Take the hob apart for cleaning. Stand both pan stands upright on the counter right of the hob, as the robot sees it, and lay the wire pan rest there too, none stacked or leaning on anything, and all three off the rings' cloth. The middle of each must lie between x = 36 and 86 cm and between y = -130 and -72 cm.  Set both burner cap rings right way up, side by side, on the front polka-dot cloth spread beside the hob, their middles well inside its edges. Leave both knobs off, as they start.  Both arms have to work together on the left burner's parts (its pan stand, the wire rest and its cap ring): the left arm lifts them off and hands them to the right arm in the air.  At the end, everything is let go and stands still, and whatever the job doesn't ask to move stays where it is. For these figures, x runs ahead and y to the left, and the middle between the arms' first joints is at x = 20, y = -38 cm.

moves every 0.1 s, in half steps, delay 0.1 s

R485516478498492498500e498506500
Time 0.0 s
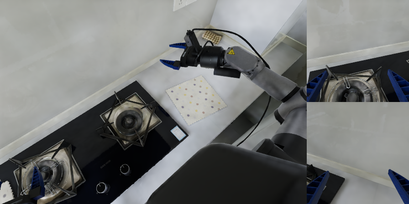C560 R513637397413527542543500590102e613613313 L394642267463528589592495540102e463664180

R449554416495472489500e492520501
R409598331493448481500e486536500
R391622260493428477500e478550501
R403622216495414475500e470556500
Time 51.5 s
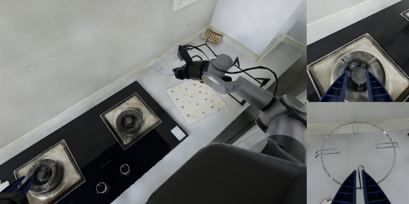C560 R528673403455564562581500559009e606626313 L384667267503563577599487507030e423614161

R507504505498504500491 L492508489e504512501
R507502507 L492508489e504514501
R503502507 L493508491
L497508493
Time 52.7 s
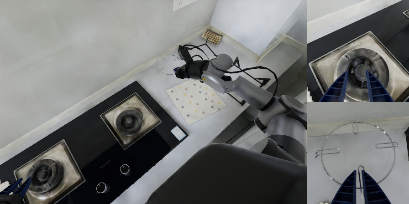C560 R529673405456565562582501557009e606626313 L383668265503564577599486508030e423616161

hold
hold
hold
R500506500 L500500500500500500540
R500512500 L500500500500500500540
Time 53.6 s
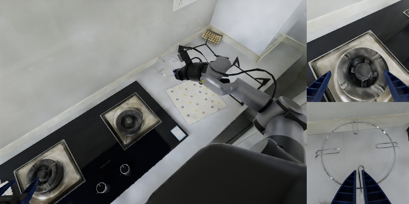C560 R529678405456564562582501557009e605629312 L383668265503564577599486508097e423617162

R504532499 L496518512
R502532498 L494518515
R502528498 L495520518
R502526498 L495520518
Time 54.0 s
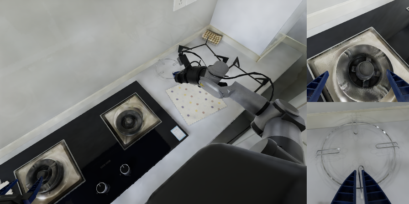C560 R529684405456565562582501557009e604631311 L382674266503564576599486508098e423619163

R502522500 L496518516
R502522498 L496516514
R502518500 L496512514
R502516500 L498508514
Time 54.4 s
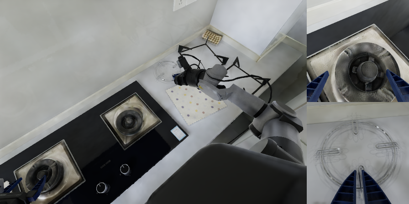C560 R529688405456565562582501557009e603633310 L382679268503564576599486508098e423623166

R502510500 L498502512
R500508500 L498502512
R500508502 L496504512
R500508500 L499504510
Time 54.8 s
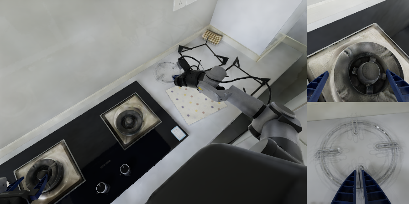C560 R529690405456565562582501557009e602634310 L382681269503564577599486508098e423624167

R502508500 L499502510
R502510500 L499504510
R502508500 L497502510
L499500506
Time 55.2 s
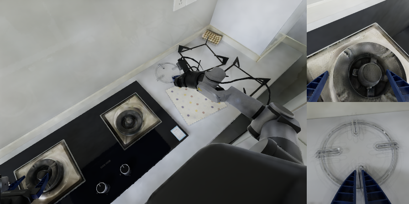C560 R529691405456565562582501557009e602634310 L382681270503564577599486508098e423625168

hold
hold
hold
R500500500500502500522 L502500502500500500460
R500500500500502500522 L500500502500500500460
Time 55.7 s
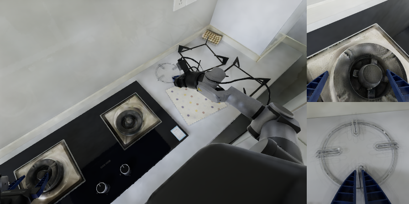C560 R530692405457565563583501556013e602635310 L382681270503563577599486508085e423625168

R498498500500500500517 L498502500500500500460
L498504498500500500460
L498502498498500502460
L498502498498500502460
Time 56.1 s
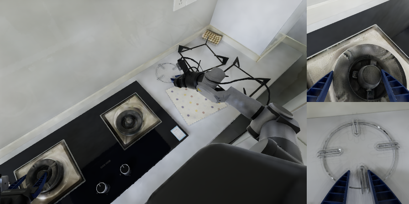C560 R529691405457565562583501556030e602635310 L382681270503563577599486508080e423625168

hold
R502494498
R503490496
R507488495 L498498498
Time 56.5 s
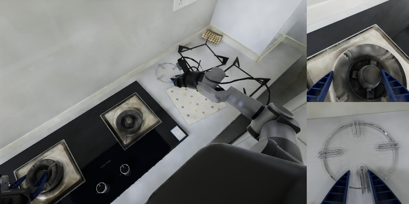C560 R529690404456565563583501556030e602634310 L382681270503564577599486508080e423625168

R507486495 L498492500
R509478493 L498482500
R508472489500498500500 L500474502
R510462487502488498500 L501458506
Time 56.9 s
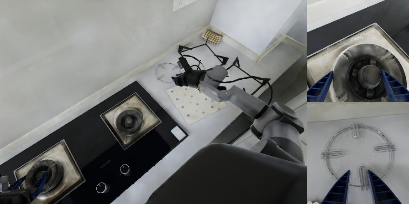C560 R530685403456565563582501557030e605631310 L382680269503565576599486508080e423623167

R510454485502478498500 L501448508
R514448490505472497500 L515448520504504501490
R513450492505470497500 L532452533504506499490
R510454487505470497500 L544462547504510501490
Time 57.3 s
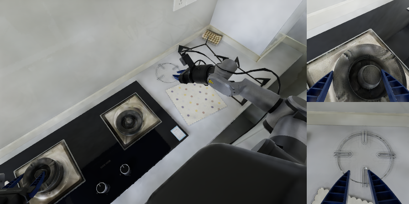C560 R531674399443564552567498575030e612621311 L387672273506565576599485505080e421620168

R506454483505468497500 L547472551504512503490
R496458471504472499500 L553480554504512501490
R489462466504476499500 L553480556504510501490
R476472452502478498500 L553478556504510501490
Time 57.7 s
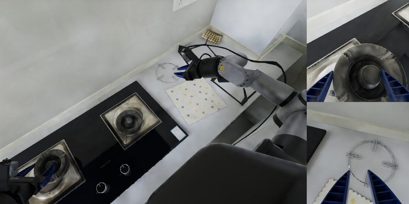C560 R528665392434563541550495587030e615614311 L397671282511565575599486498080e420621172

R473476452502484498500 L553478554504512501490e495518532
R471480447502484498500 L555478554504512501490e497520536
R471480447502484498500 L555476556504510501490
R469480447500484498500 L555476556504512501490
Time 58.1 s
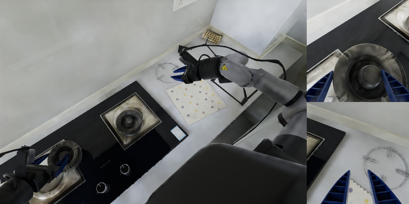C560 R523661383431563536541493591030e616612310 L407670290516565574599486491080e419623177

R469480447500484498500 L555480554504512501490
R469478449502484498500 L555480554504512501490
R469480447502482500500 L555478552504512501490
R469480447502482500500 L555478552504510499490
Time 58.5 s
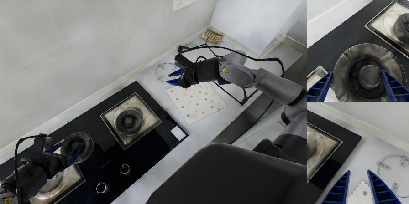C560 R515656371427563527528492596030e617610310 L419669301523565572597486482080e418626186

R469480447502484498500 L555478552504512499490
R469480447502484498500 L557480553504512501490
R469478449502484498500 L555478554504510501490
R467478449502484498500 L557478553504512501490e508516556
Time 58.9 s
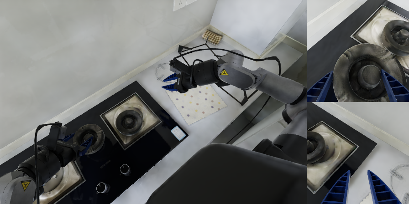C560 R509651361425563519517490598030e617608311 L430668310528565570596486474080e419628196

R465478447502482500500 L553478552504512501490e510516556
R465480445500482500500 L553478554504510499490
R467480447502484498500 L553478552504510499490
R467480449502484498500 L557480551502510498490
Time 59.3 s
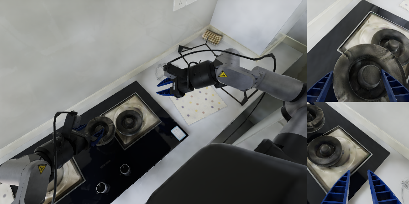C560 R502647350423563511505489599030e615606313 L441666319534565568593486467080e421630207

R467482449502482498500 L555478552502510498490
R468482453502484500500 L555478550504512501490
R472484456502486500500 L552480548504510501490
R473490460500488498500 L546480543502508498490
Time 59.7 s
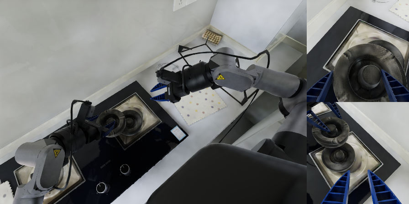C560 R497644342423563505496487599030e612604316 L451665327538565566591486461080e424630216

R473492464500488498500 L543480540502508498490
R472498472502490500500 L539480538504508499490
R473504476502492500500 L538482534504508499490e521502539
R475508480 L532482529502506498490
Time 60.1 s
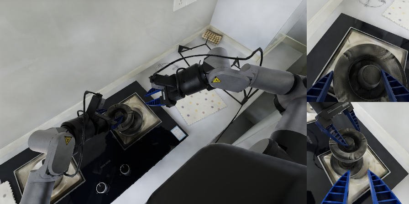C560 R491643336423564500489486598030e608604319 L459665333543565563588486455080e427630225

R474510484 L528480528502504498490
R477514489498496500500 L522480527504504501490
R479514491 L523484523
R488508496 L514484516
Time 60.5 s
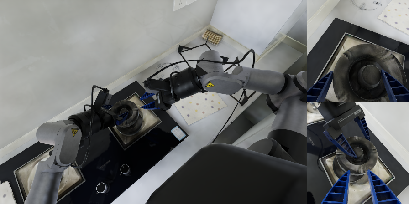C560 R487646334423564498487487598030e605606321 L463664337544565562587486453080e430629229

R490508497 L514484514502502498490
R488510498 L514484516502504498490
R490510497 L514482514
R492508499 L512484512
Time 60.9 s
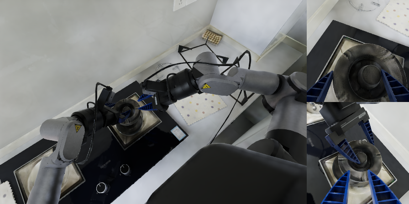C560 R485647334423564498487487598030e603608322 L465664339545565561586486452080e431629232

R492508499 L512486512
R492508499 L512484514
R492508499 L510482514504502499490
R492510499 L512484514
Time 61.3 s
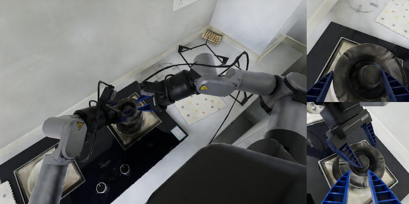C560 R484648334423564498487487598030e602609322 L467664340545565561586486451080e432628233

R494508499 L510484512
R498504500 L507484509
L503484507
L503484507
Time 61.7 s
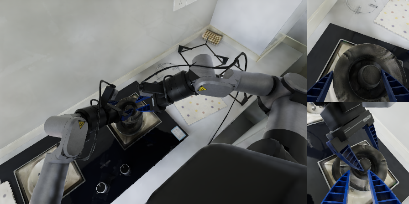C560 R483649334423564498487487598030e601610323 L467663341546565561586486451080e433628234

L503484507
L503484507
L503488505
L501492504
L502494502
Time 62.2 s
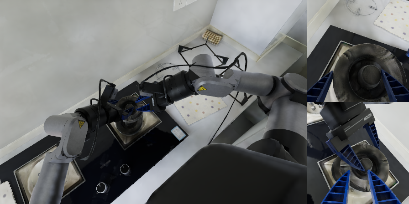C560 R483649334423564498487487598030e601610323 L468662341546564561586486450080e433628234

hold
hold
hold
hold
R494506499502500500540
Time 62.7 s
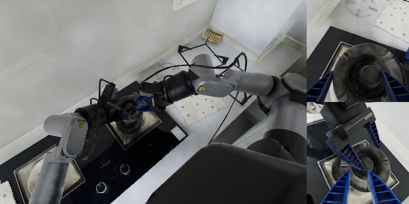C560 R483649334423564499487487598037e601611323 L468662342546564562586486450080e433628234

R490514499502500500540
R486520498500498498540
R482522497500498498535
R480522499502500498522
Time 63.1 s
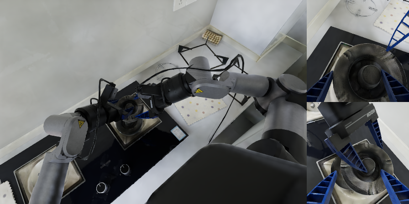C560 R480653333424565499486486598093e598613323 L468662342546564562586486450080e433628234

R482524497502500498509
R484522498
R484520500
R490510501
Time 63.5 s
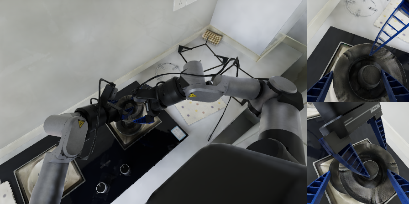C560 R477658333424565499486486598097e595616324 L468662342546564562586486450080e433628234

R492510501
R492510501
R492508499
R492506501
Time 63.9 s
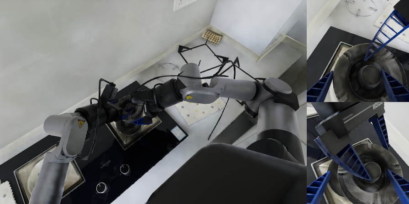C560 R476660333425566499486486598097e594618324 L468662342546564562586486450080e433628234

R492510501
R494508501
R494506501
R492506503
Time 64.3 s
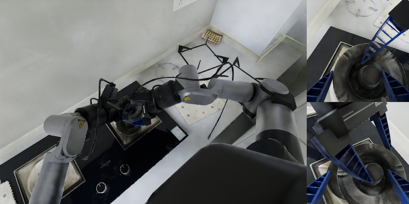C560 R475661333425566499486486598097e593620324 L468662342546564562586486450080e433628234

R494504501
hold
hold
hold
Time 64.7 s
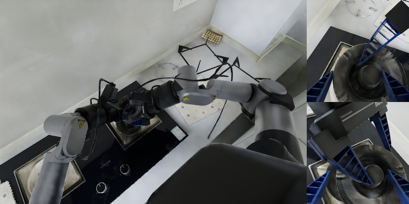C560 R474662333424565499486486598098e592620324 L468662342546564562586486450080e433628234

R500500500500500500460
R500500500500500500460
R500502500500500498460
R500502498500500498460
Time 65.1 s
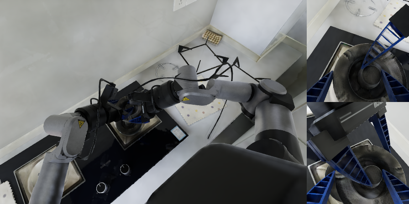C560 R474662333424566499486485598080e592620324 L468662341546564561586486450080e433628234

R500502498500500500460
R500502498500500500460
hold
hold
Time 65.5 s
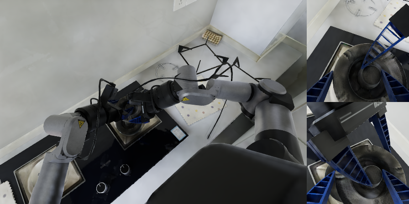C560 R474662333424565499486485598080e592620324 L468662341546564562586486450080e433628234

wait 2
L500500500500500500519
L500500500500500500519
L498502500500500500516
R497492504 L499510496
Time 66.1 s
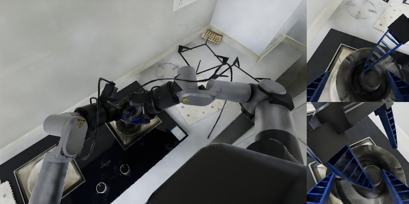C560 R474663333425566499486486598080e592620324 L468660342546563562586486450097e433628234

R497492504 L499510496
R498494502 L499508496
R500496500 L499508496
L497502495
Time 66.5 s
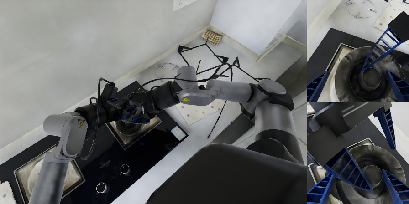C560 R474662333425566499486485598080e592620324 L468661342546563562586486450097e433628234

L497496495
L493488493
L491480493
R505500505 L491472493
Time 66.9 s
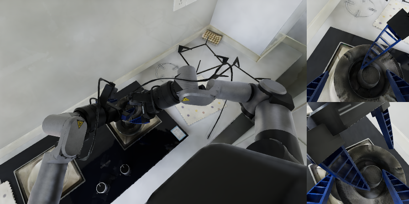C560 R474662333425566499486485598080e592620324 L467660340546564561586486450097e432627234

R513502510 L491466493
R524506518 L489456492
R529508522 L486450488
R540508530500506500490 L480452481
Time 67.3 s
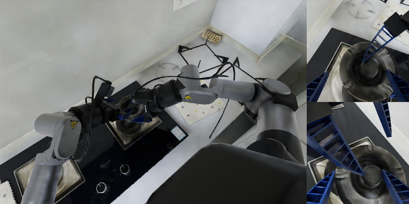C560 R479662336424565499486485598080e597618322 L465652337546564561586485451097e429624231

R551508536500508500490 L477456477
R561508537500514498490 L472468470504496503500
R563506537498522498490 L469480465503494505500
R564506533500524500490 L463498458501494504500
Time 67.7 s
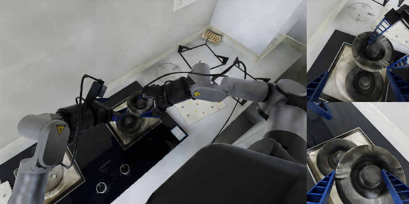C560 R490663344424565508498486599080e606613318 L460647331544564563587488452097e425623225

R566506534500526500490 L463502458502494502500
R568506532500528498490 L463504458504492503500
R566506532500528498490 L463504458504492503500
R566506532500526498490 L463506458502492502500
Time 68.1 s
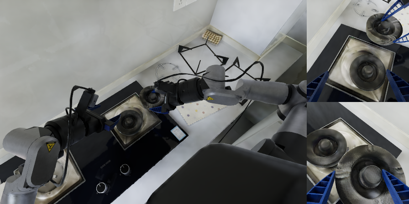C560 R501663350427565521516486598080e614608313 L454647324540563566589491455097e421624216

R566508534500526498490 L463504460502492502500
R566506534500526500490 L465504461503494505500
R564506531500528500490 L465504461504494503500
R566506534500528500490 L467504463502494502500e496512455
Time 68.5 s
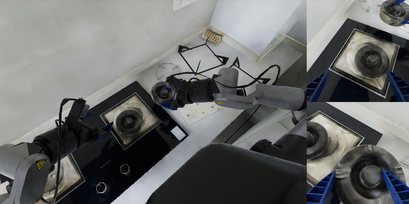C560 R516663358433565537537485592080e622608304 L447648315535563569591494460097e419625206

R564506533500528500490 L469502463502494502500e498512459
R566506536500528500490 L472502468502494502500
R562506533500526500490 L474504470502494502500
R564506535500528500490 L476502472
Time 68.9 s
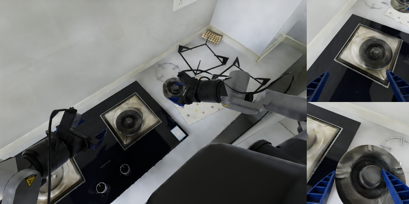C560 R528664365442565549554485583080e626612297 L442648309532563571593496463097e418626198

R564506535500528502490 L478502473502496502500
R564504535500526502490 L479502477
R568506536498528500490 L481504477502496502500
R567506538500528500490 L483502479
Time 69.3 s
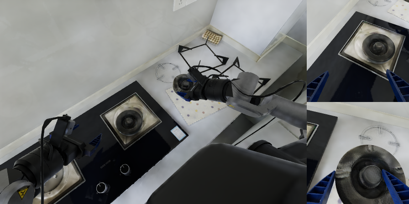C560 R541665373452564559569486571080e627616291 L438648304529562573593498464097e418626192

R565506538500528500490 L484502482500496500500
R564508535500528500490 L486500484500496500500
R560506535500526500490 L486500484502496502500
R550514529500522500490 L486500484
